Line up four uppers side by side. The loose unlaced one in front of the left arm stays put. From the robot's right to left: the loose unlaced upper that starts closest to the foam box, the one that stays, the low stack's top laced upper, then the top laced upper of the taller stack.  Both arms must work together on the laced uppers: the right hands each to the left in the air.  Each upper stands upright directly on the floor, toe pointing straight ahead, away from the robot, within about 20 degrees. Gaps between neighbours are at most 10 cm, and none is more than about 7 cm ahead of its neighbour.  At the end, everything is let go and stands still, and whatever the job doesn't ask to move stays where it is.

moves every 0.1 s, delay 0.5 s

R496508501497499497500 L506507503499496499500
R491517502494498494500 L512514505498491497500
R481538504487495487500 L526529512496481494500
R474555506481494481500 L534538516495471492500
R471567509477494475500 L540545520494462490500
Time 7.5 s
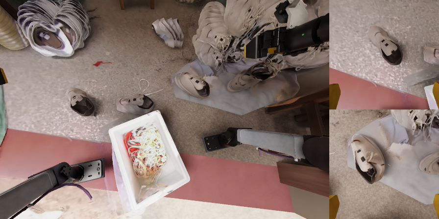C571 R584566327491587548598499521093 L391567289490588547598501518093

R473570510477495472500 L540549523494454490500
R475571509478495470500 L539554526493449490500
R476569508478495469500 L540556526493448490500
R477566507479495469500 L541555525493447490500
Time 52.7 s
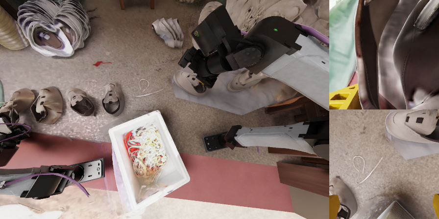C571 R533589320489588547585533458092 L313661275445554564583526550044

hold
hold
L501502499
L503500497
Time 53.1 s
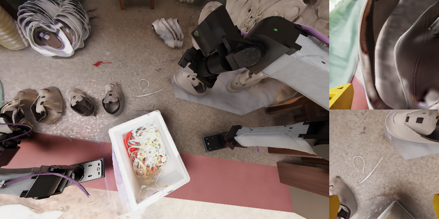C571 R533589320489588547585533458092 L312662276445552565583527549065

L505498495
L510492489
L515486485
L518472481
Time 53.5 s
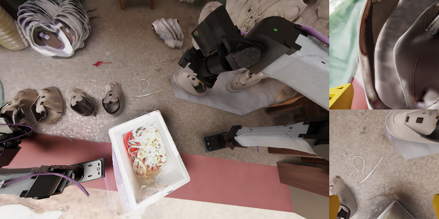C571 R533590320489588547585533458092 L313662277445550567583528548065

L515457481
L513443483498500501500
L516442485496500497500
L517441490492499493500
L518445492490498488500
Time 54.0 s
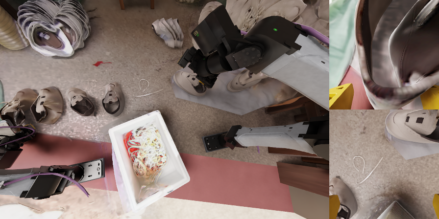C571 R533589320489588547585533458092 L316662273446552566584525548065

L519465493489497485500
L515479493489496485500
L514499492490496486500
L515508494492497488500
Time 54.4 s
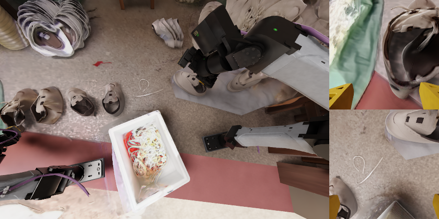C571 R533589320489588547585533458092 L316646268442548566581531549065

L512507496493498492500
L508501498495498496500
L505496499496498498500
L503494500496498499500
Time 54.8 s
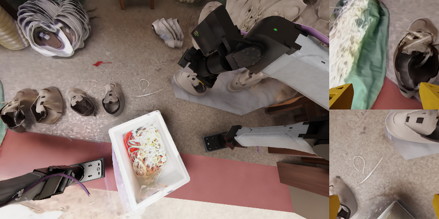C571 R533589320489588547585533458092 L317626267442552563582532548065

L502494500497499500500
L500495499
hold
hold
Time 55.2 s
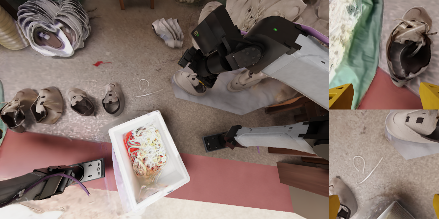C571 R533589320489588547585533458092 L320629265447560560584526548065

hold
hold
L499498501
L499498501
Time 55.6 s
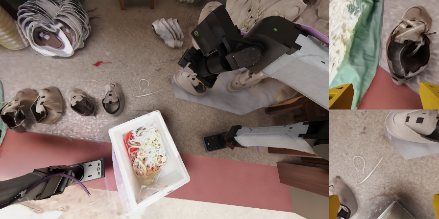C571 R533589320489588547585533458092 L321628266447562558584527548065

hold
hold
hold
hold
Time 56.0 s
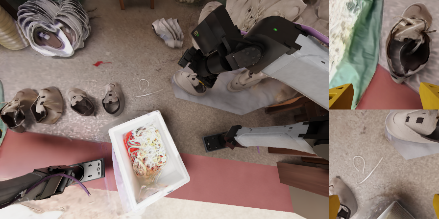C571 R533589320489588547585533458092 L321628265447563557584527548065

hold
hold
hold
hold
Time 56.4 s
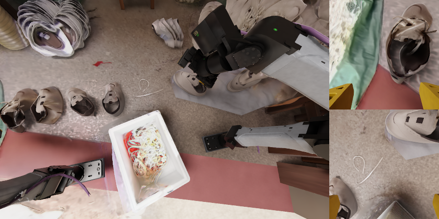C571 R533589320489588547585533458092 L321628265447563557584527548065

hold
hold
hold
hold
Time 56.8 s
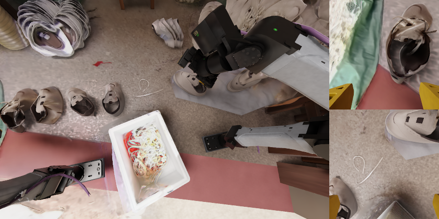C571 R533589320489588547585533458092 L321628265447563557584527548065

done
